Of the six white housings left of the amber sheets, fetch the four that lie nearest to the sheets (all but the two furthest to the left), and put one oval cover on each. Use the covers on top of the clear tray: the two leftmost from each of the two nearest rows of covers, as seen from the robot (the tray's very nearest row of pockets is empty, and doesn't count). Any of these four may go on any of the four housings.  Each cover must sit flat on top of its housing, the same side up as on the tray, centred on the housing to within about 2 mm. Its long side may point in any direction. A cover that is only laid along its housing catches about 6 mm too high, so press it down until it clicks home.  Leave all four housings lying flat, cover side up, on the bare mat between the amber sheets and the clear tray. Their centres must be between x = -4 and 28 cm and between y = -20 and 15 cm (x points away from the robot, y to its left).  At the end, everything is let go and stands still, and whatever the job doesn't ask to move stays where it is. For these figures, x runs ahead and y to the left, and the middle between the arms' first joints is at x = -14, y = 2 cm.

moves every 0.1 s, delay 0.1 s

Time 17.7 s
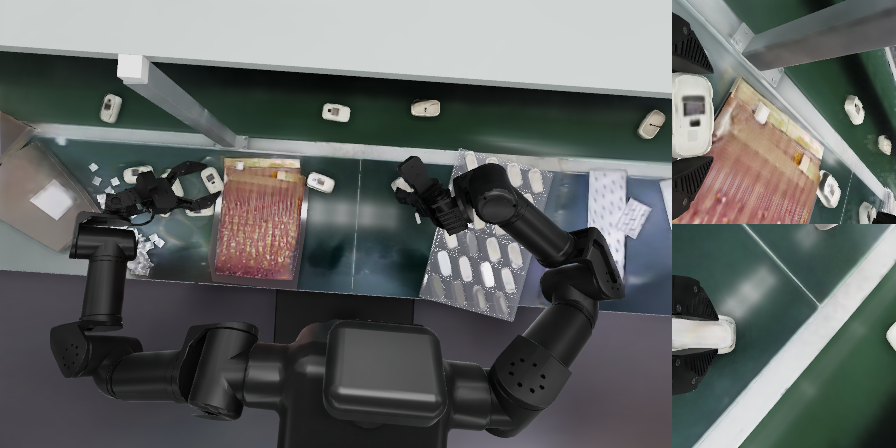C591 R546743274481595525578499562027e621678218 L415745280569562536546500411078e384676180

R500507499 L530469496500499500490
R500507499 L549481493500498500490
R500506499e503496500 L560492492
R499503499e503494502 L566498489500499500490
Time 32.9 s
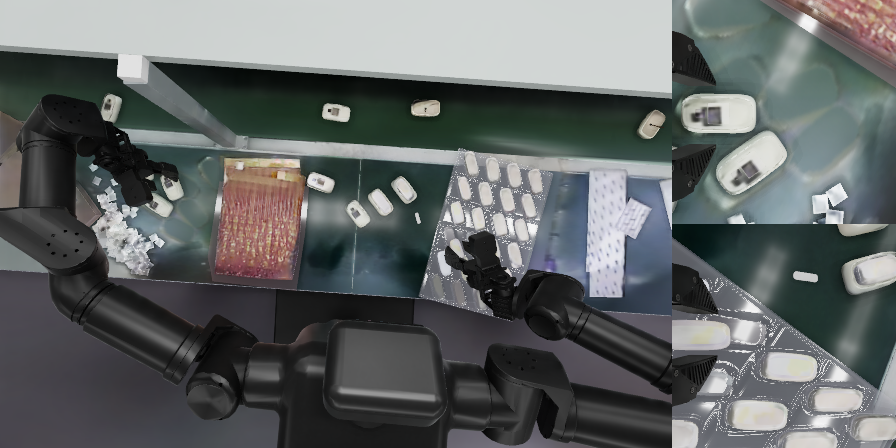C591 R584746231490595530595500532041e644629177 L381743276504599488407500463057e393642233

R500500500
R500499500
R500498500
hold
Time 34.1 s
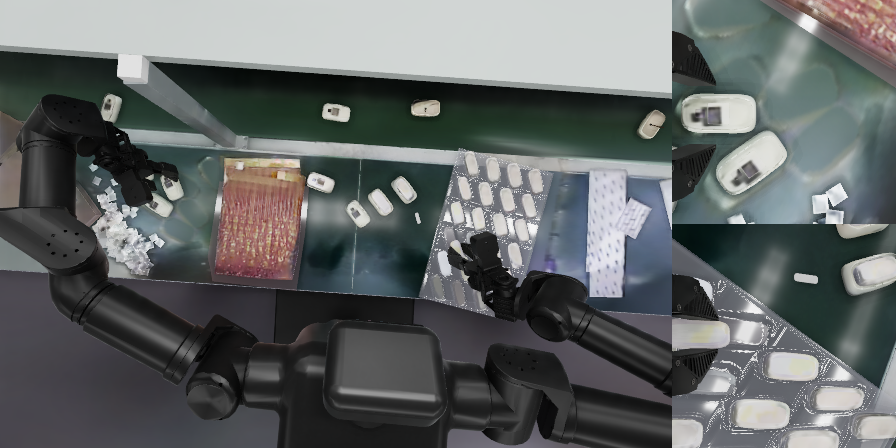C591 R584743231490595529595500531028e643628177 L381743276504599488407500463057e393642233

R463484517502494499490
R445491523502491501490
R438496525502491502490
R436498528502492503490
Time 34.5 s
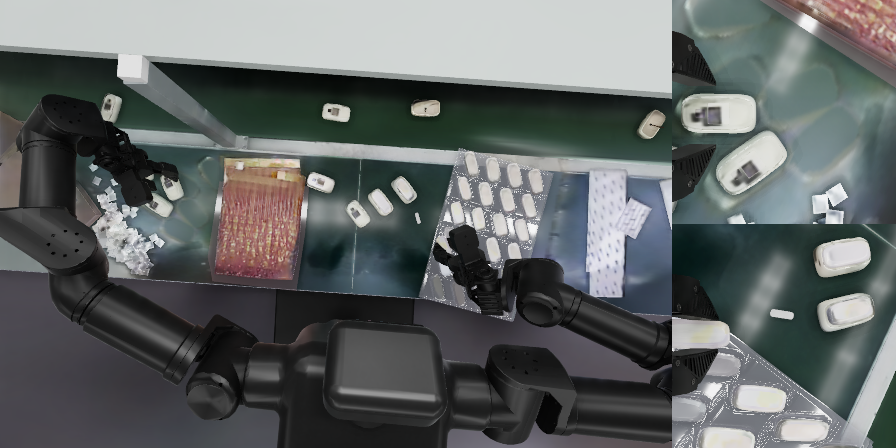C591 R570739235490596528592498539028e643644185 L381743276504599488407500463057e393642233

R435498526501492503490
R436498526502492502490e454577547
R436499524501492502490e449560548
R436500522500492502490
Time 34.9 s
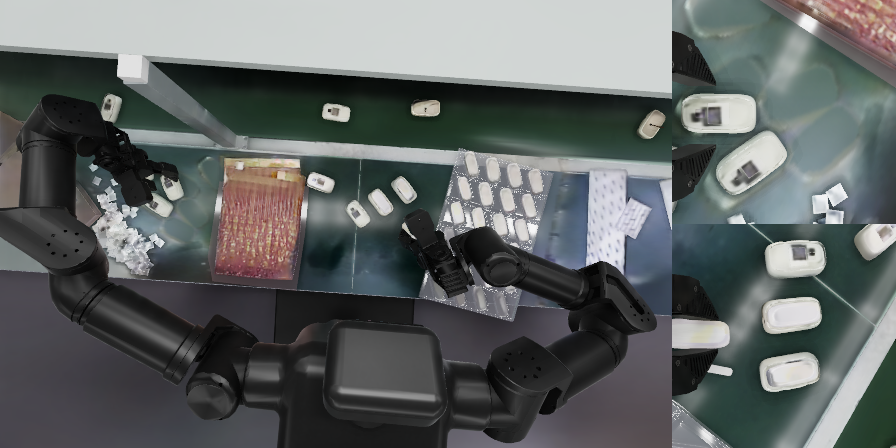C591 R546739245486595528587498549028e630676203 L381743276504599488407500463057e393642233

R439500523501492501490
R441500520501492501490
R445500519500493500490e456498546
R460505515500495500490e470490536
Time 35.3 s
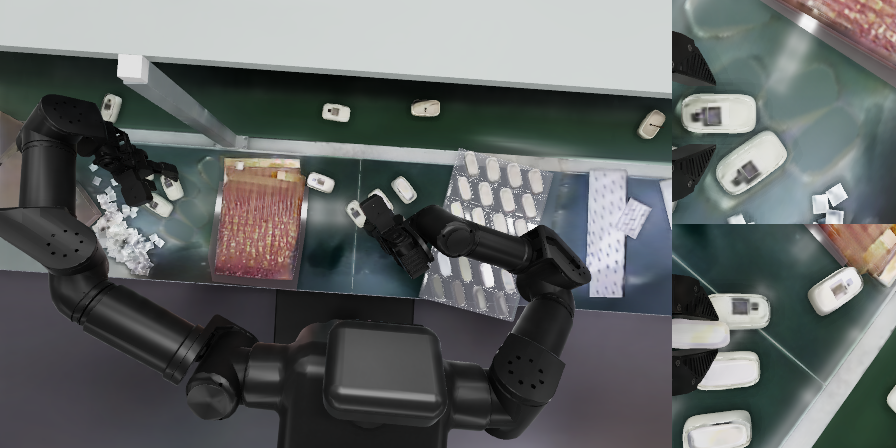C591 R522739253481595526581500558028e611687220 L381743276504599488407500463057e393642233

R475509513501496499490
R489508506
R495503501
hold
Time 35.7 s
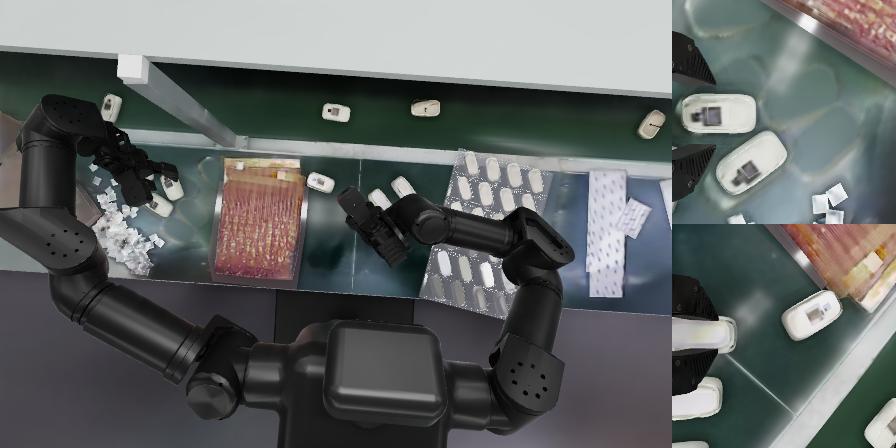C591 R513741257481595525578500562028e602686229 L381743276504599488407500463057e393642233

hold
R500503500 L501507499500501500500
R500506500 L503514498
R500508498 L504516498
R501508498e505490505 L502514499
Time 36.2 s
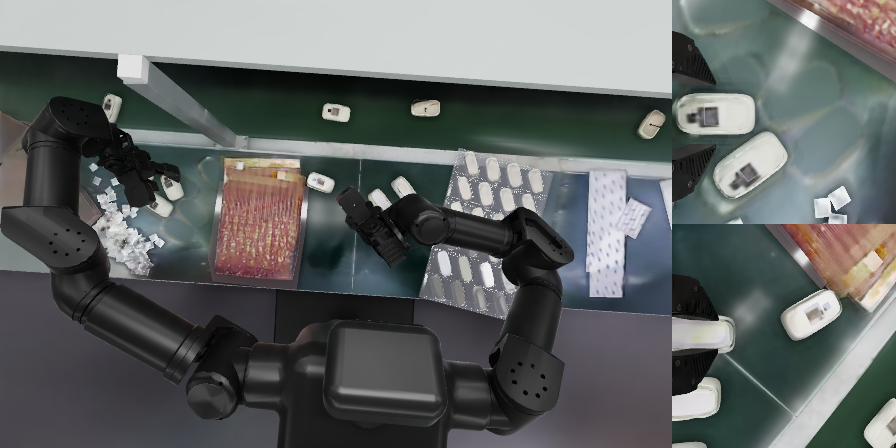C591 R513742257481595525578499562028e603685229 L381747276504599488407499464057e393643233

R501508499e506488507 L500511500
R503506502 L500507500
R502506501 L500504500500501500477
R502506502 L500502500500501500477
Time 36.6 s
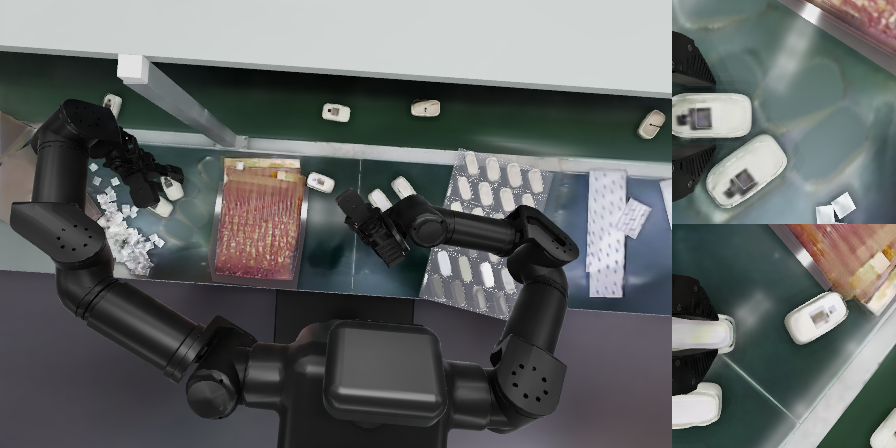C591 R513745256480595525578500563028e604683230 L382750276504599488407500464055e394645234

R501504500e503493504 L501500500500500500482
R501503500e503491505 L500499500500500500491
R501503500500500500514 L501486500500500500491e498489498
R501503500500500500513 L503472499500500500491e495482494
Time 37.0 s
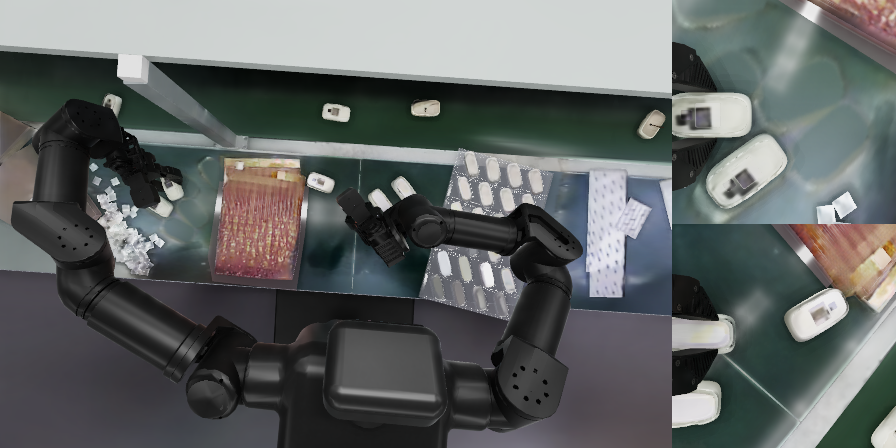C591 R513745257480595525578500562029e604681231 L382750275504599487406499465044e393644233

R501501499500500500510 L518468494500499500490
R501499499 L533472487500497500490
R502489499e503487507 L552484481500497499490
R503480499e505481510 L563494478501497499490
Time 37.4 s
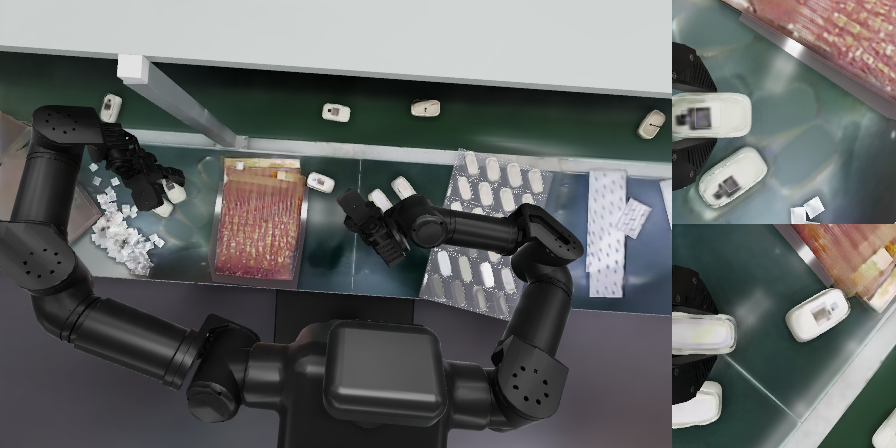C591 R513745256480595525578500562039e605680231 L390739272503599487408498461044e388639225

R515479496502503499500 L569499476500497498490
R525484489501506499500 L570499477500497498490
R536493480500507500500 L569499480500497499490
R542498477500508501500 L570499480500497499490
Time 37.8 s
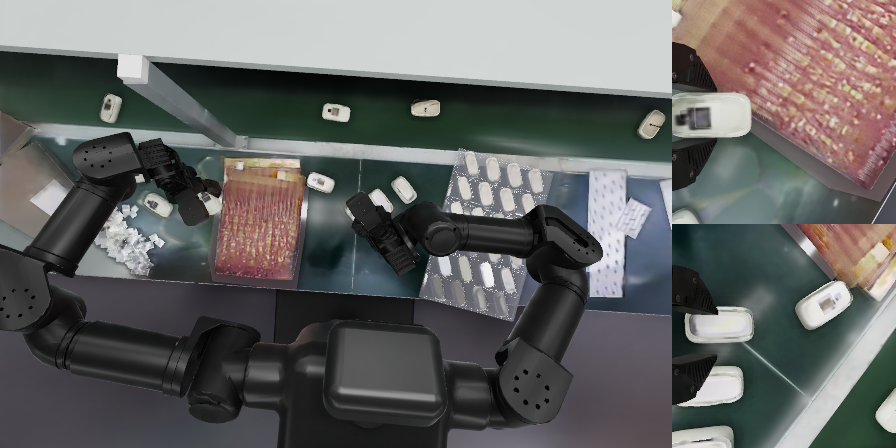C591 R520738253483595526581499558039e612675229 L416739264504599488411498455044e382641213

R546502474500509500500e543486463 L569499482500497499490
R545501473500509500500e541481460 L569499482500498499490
R546502472500509500500 L568500483499497499490
R546502473499509500500 L568500483499497500490
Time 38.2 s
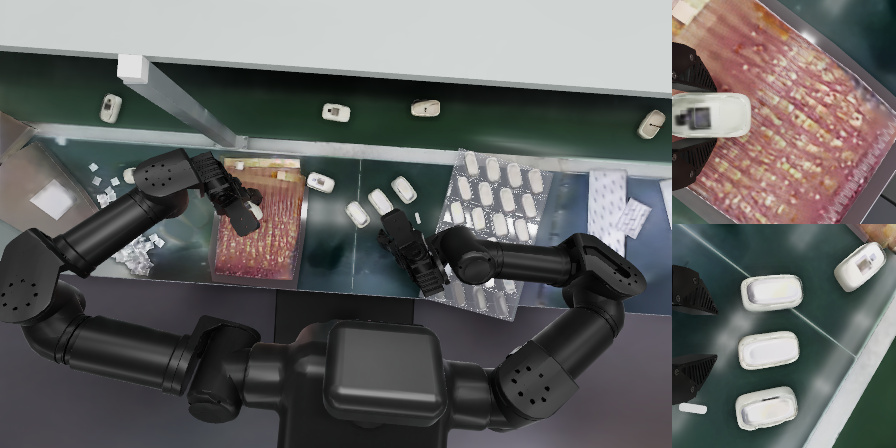C591 R538738243485595529588499548039e628669214 L444739259506599489414500449044e385638219

R546502472499509500500 L567500484499497500490
R546501474500509500500 L567500483499498500490e534493545
R547501472499510499500 L566501484499497500490e540498546
R547502472499510499500 L568500483499497500490
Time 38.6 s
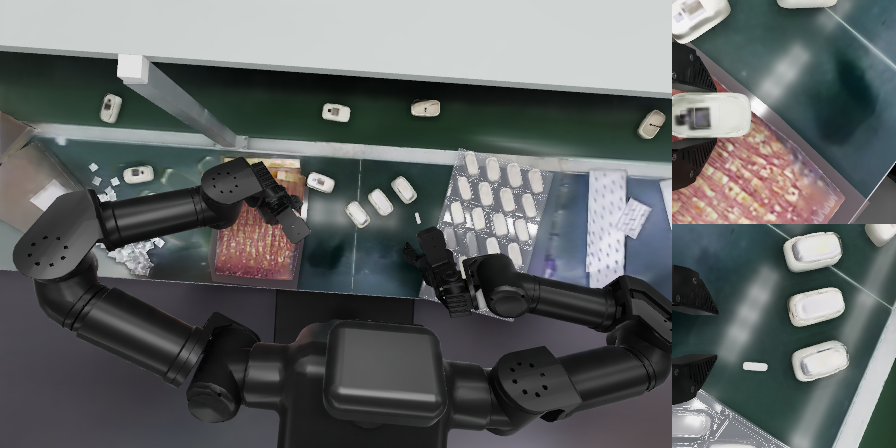C591 R556739234489594531593500536039e640656194 L470739254507599489418500443044e397633236

R543502473499509500500 L564501485500497500490
R541502474499508499500 L562503486500498500490
R529508482499506499500 L539517490
R518514487499504499500 L519529495
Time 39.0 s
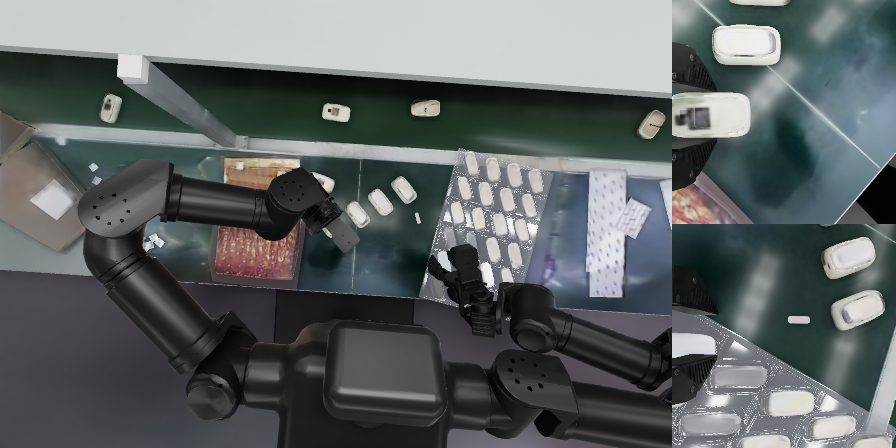C591 R572740225492594532597499525039e644638175 L495740249507599490420500440044e416635252

R508510493 L502529498e507521505
R503504495e500495502 L499522497e503517502
Re500496503 L498511498
L499504499
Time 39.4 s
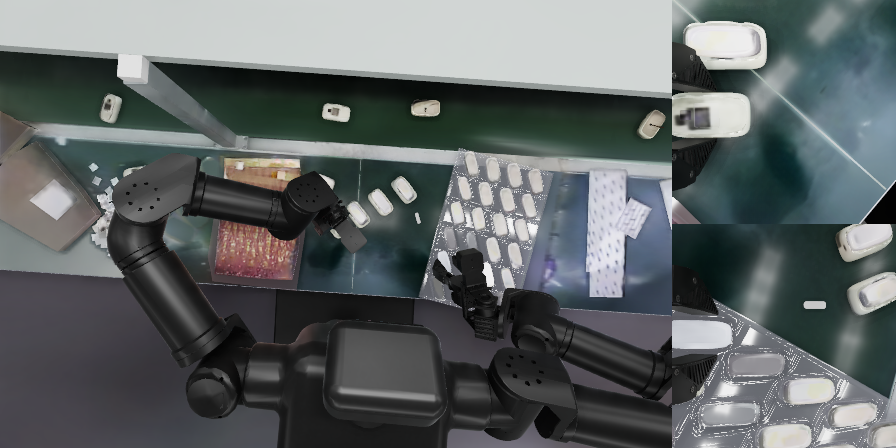C591 R575743222494595531597499523039e644635173 L498750248507599489420500440044e421641255

hold
hold
hold
hold
R500503500 L499500500500499500515
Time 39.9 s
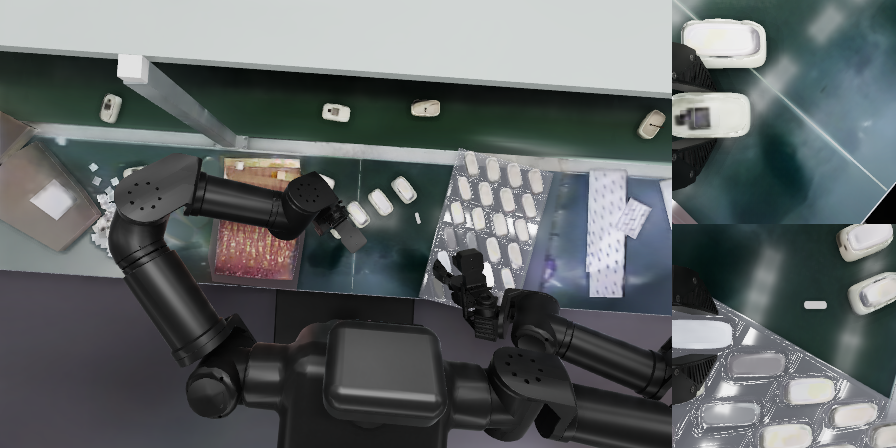C591 R575743222494595531597499523039e644635174 L498750248507599489420499440044e421642255

R500506500 L499500500500499500515
R500509499 L499498499500500500512
R500509498 L500496499500500500505
R500507498 L499488500
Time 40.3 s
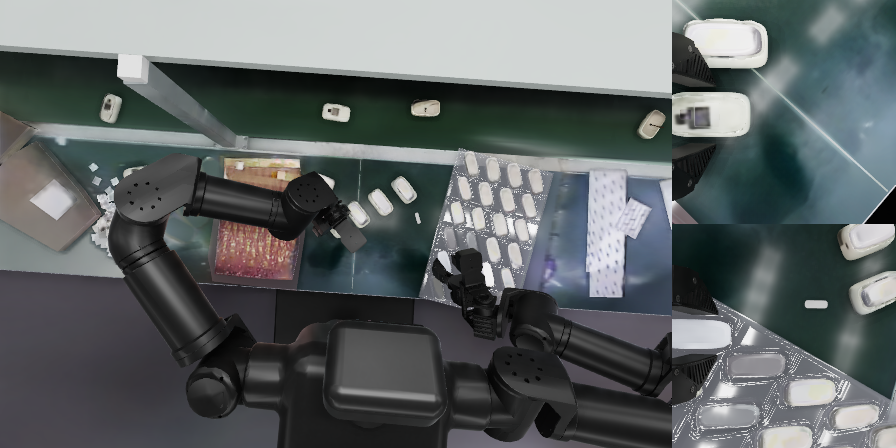C591 R575745222494595532597499523039e644636174 L498750248507599489421499439056e420642255

R500506498 L499481501
R500504499 L496476502
R500503499 L492474501
R501503499499500500475 L489479501499494495500
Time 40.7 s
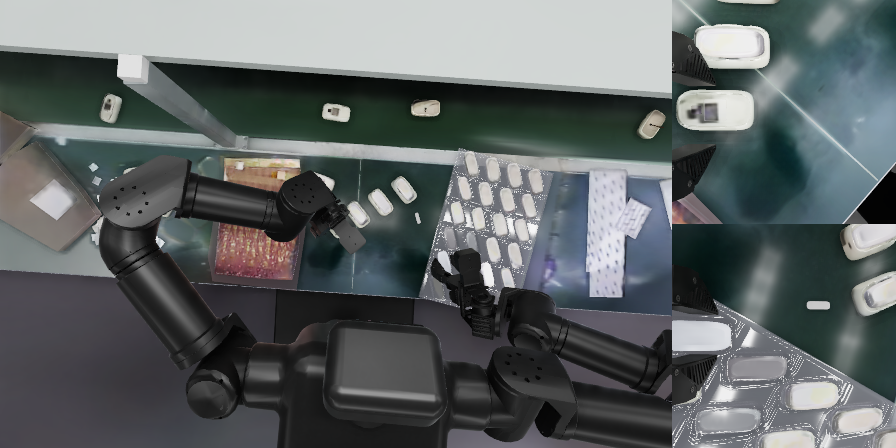C591 R575746222493594532597499523039e644637175 L496743248507599489421499439057e417639252

R502502499499500500475 L488484501497488491500
R503502499500500499481 L483489500497484490500
R504503498499500499488 L482491500497484489500
R502490499499500499488 L479494498496485489500
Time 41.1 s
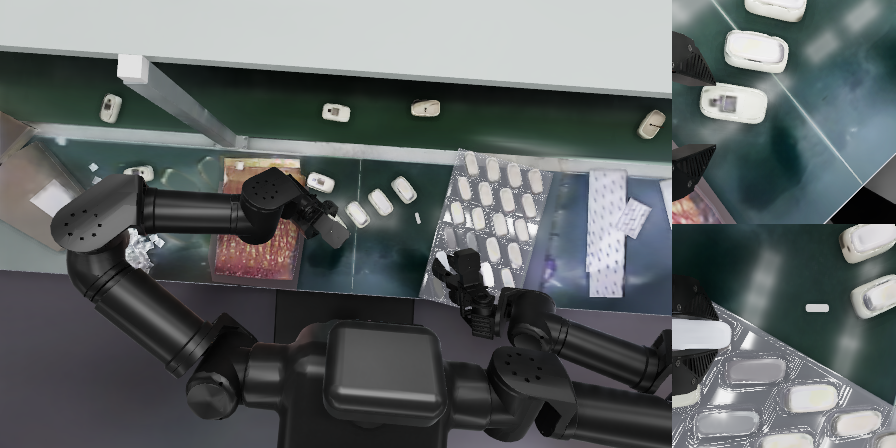C591 R574746222492594532597500523028e644637175 L491737248521597488433505426057e402639242

R499477500499500499488 L478495500496485490500
R476477511501496500490 L477496500497484490500
R457485519502492500490 L477496501497484490500
R439493524502490502490 L477496500497484489500
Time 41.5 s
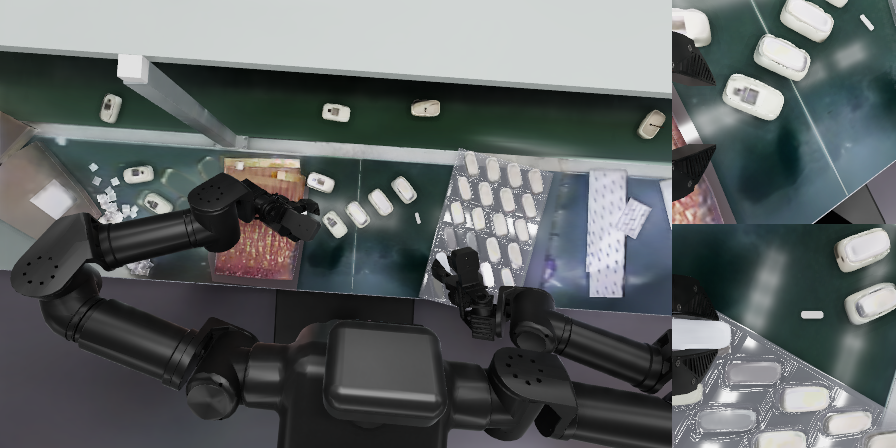C591 R570740223494595530597498526028e643641179 L482736248537592489452510413057e386644222

R435497525501490501490 L477496501497485489500
R432499525501489502490 L476496501496484490500
R431498526501489502490e451569556 L476497502496484490500
R433499525501490501490e444556553 L477497501496484490500
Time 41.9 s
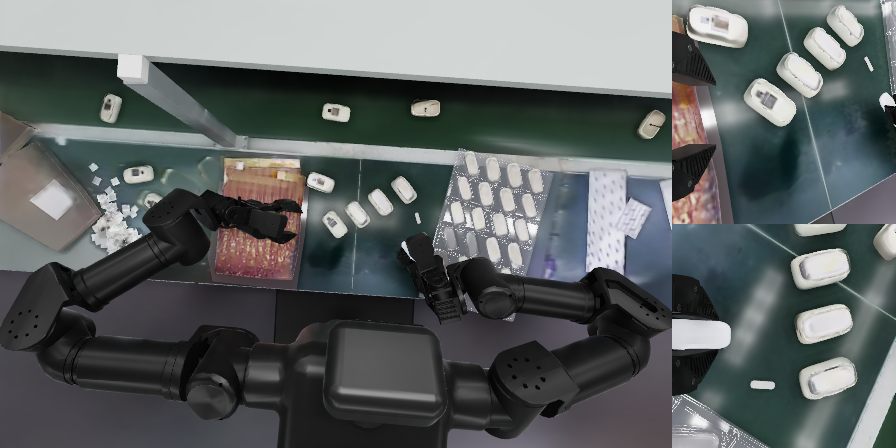C591 R546739232490595529592498539028e633669202 L473734249553585495473511404057e378651199

R431499523500490502490 L476498500496484490500
R434500522500490501490 L476497500496484490500
R435500523501490501490 L475497501496484490500
R437500521501490500490e444498546 L475497501496484490500
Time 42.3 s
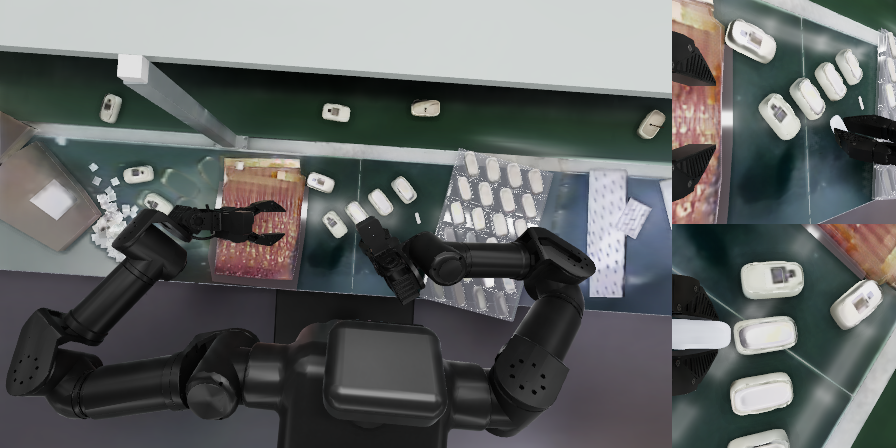C591 R520739241484595527586500551028e611684222 L463732249565576504497508400057e378655179

R440499521501491500490e446488544 L475498501496484490500
R457504518501493499490 L477498500497485490500
R471509512501495499490 L479498500497486491500
R487508505 L487500500498492495500
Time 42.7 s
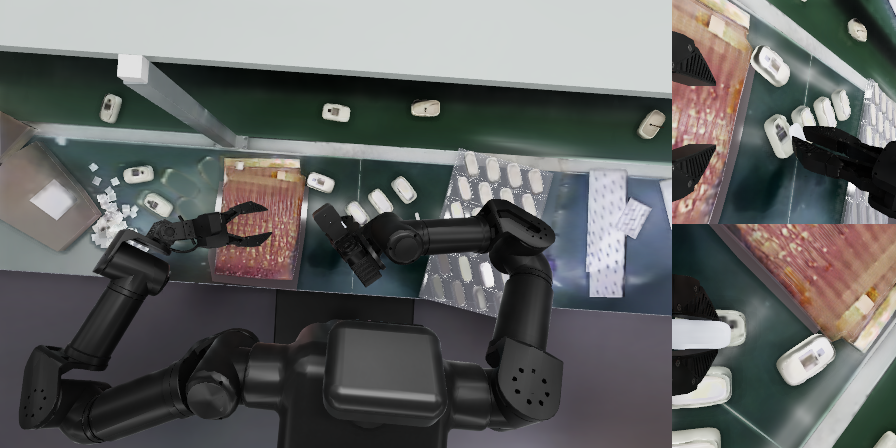C591 R499740248481595526580499561028e593683236 L454730250573566515519502402057e381658166

R496503501e497492507 L495501500
R500500501e501492505
hold
hold
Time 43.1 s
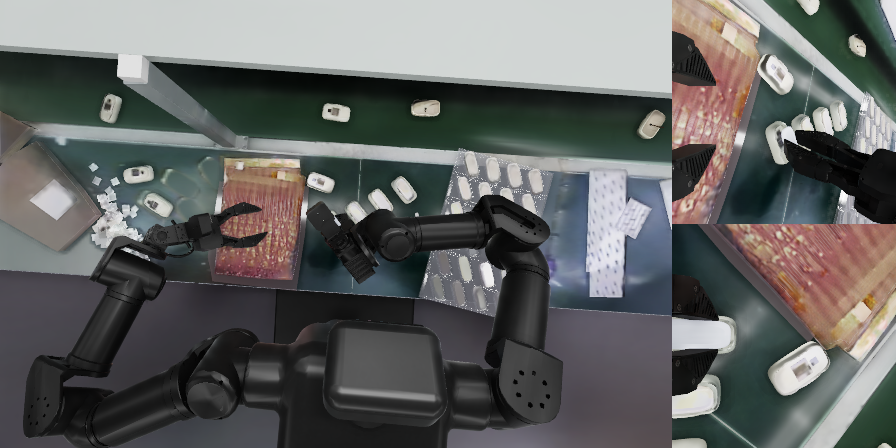C591 R497741249481595526579499562028e590682238 L452731250574565518523501403057e382659163

hold
R500502500
R500504499
R500506499
R500508499e502487508
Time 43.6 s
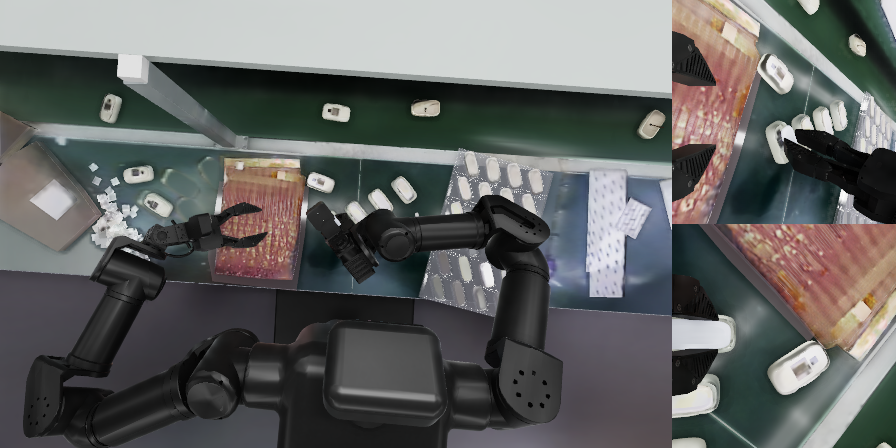C591 R497742249481595526579499562028e590681238 L452731249574565518523501403057e382659163

R501508499e502484510
R503506502
R502506501
R502506501
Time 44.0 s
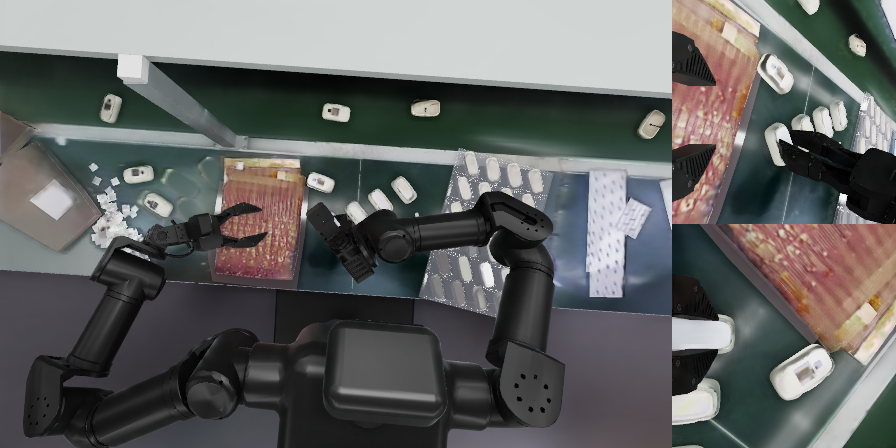C591 R496744249481595526579499562028e590678240 L452731249574565518523501403057e382659163

R502504500e501490506
R500502499e500487507
R501502499500499500514
R501502499500500500513
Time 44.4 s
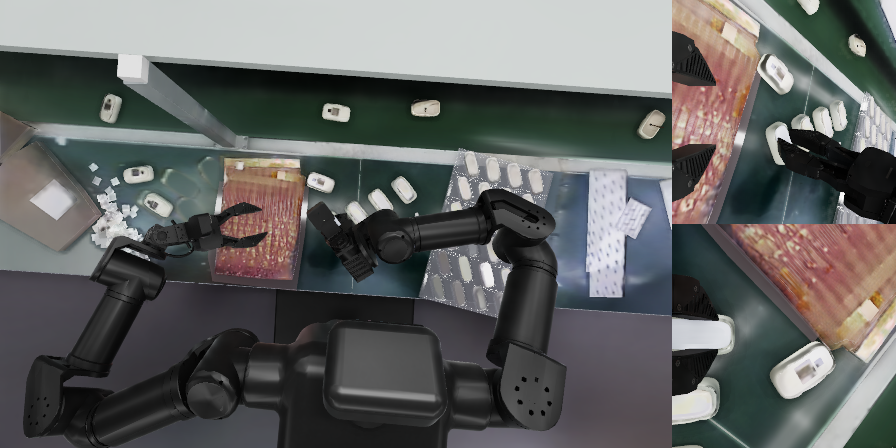C591 R497745249481595526579499562028e590675242 L452731249574565518523501403057e382659163

R501501499499500500510
R501499499e499489506
R501485500e500481509
R503472501
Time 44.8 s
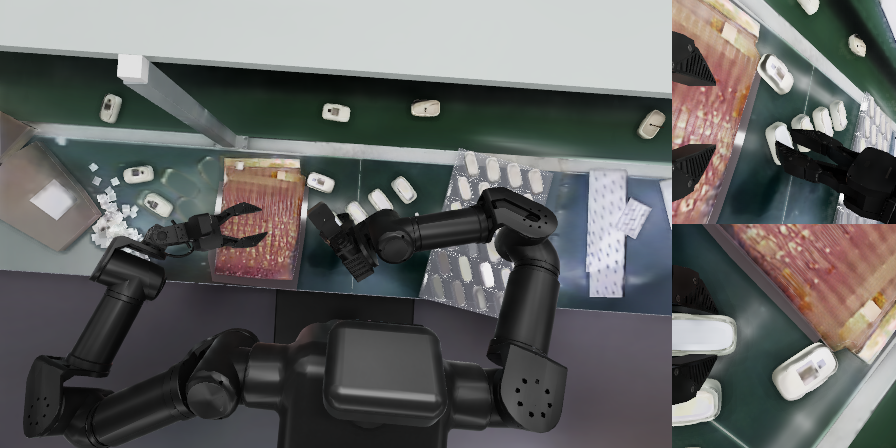C591 R497745248481595525579500561039e591673243 L452731249574565518523501403057e382659163

R514464502501500500506
R527462502501500501506
R542468501502500501508e544468492
R551474500502500500505e553467483
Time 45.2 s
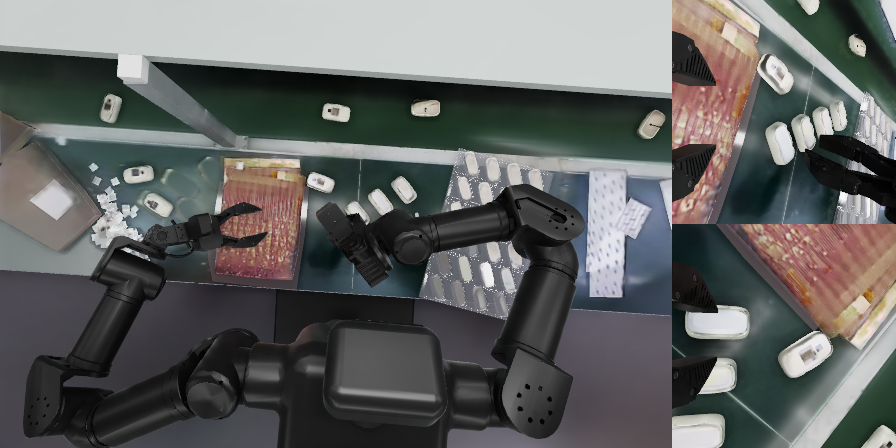C591 R505732247481595524578500562044e598665243 L452731249574565518523501403057e382659163

R547482500501501499505
R536486500
R518491500
R506495501
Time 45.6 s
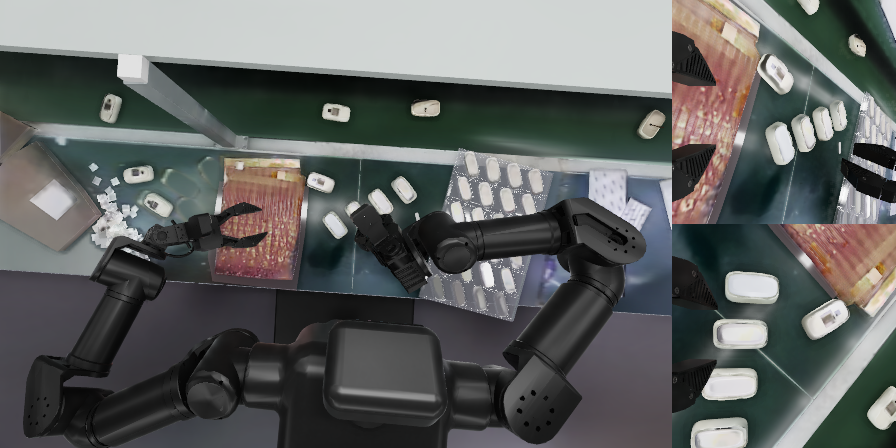C591 R521726247482595525579499561049e614656237 L452731249574565518523501403057e382659163

R500498500
hold
hold
hold
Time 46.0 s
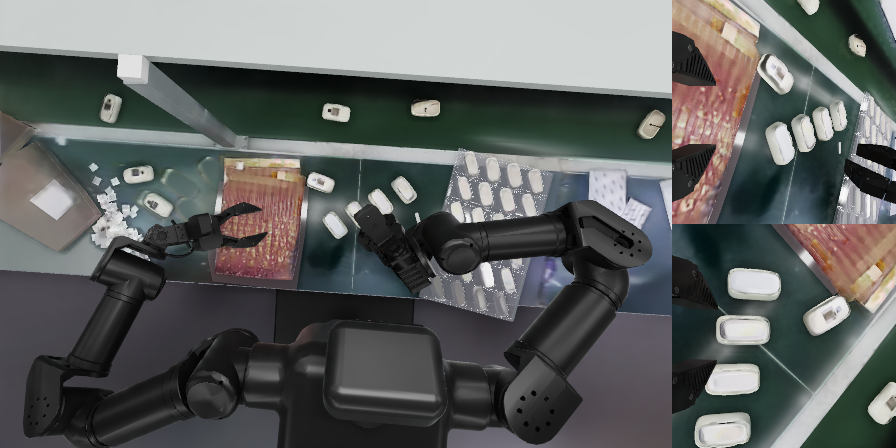C591 R522725247482595526579499561049e615656236 L452731249574565518523501403057e382659163

hold
hold
hold
hold
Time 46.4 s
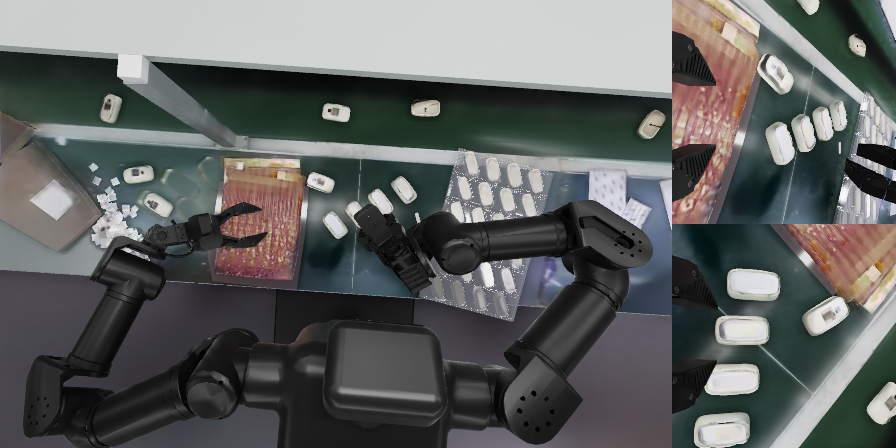C591 R522725247481595526579499561049e615656236 L452731249574565518523501403057e382659163

hold
hold
hold
hold
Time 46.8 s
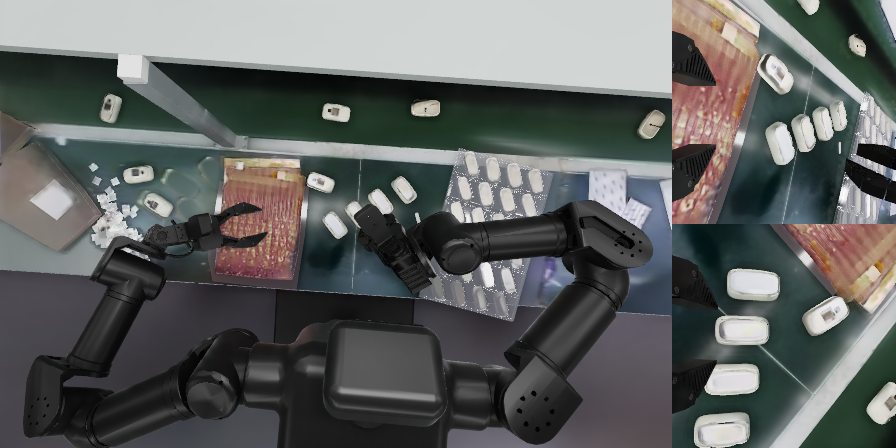C591 R522725247481595526579499561049e615655236 L452731249574565518523501403057e382659163

done
